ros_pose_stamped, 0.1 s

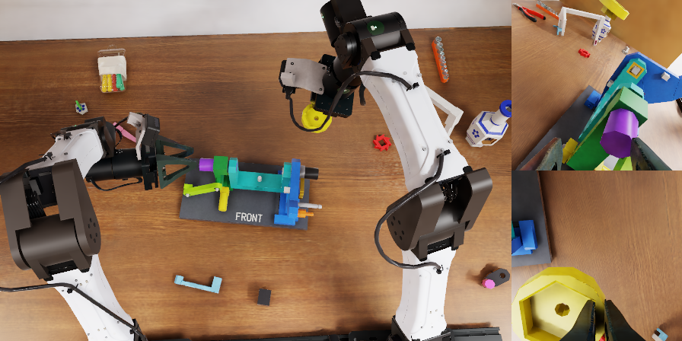R 441 -109 195, 14 18 -97, 97 -21 10, 7. L 369 147 127, 12 -98 -14, -85 -18 49, 45. Camera 33 35 906, 36 -2 -93, -4 -100 1
right_pose: {position: {x: 0.4406, y: -0.1087, z: 0.1953}, orientation: {x: -0.769, y: -0.629, z: -0.115, w: 0.026}}
right_gripper: {position: 0.0070}
left_pose: {position: {x: 0.3687, y: 0.1468, z: 0.1267}, orientation: {x: 0.676, y: -0.338, z: 0.364, w: 0.545}}
left_gripper: {position: 0.0446}

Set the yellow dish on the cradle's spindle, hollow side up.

right_pose: {position: {x: 0.4324, y: -0.0748, z: 0.2088}, orientation: {x: -0.764, y: -0.632, z: -0.127, w: 0.031}}
right_gripper: {position: 0.0000}
left_pose: {position: {x: 0.3686, y: 0.1467, z: 0.1269}, orientation: {x: 0.675, y: -0.338, z: 0.364, w: 0.545}}
left_gripper: {position: 0.0445}
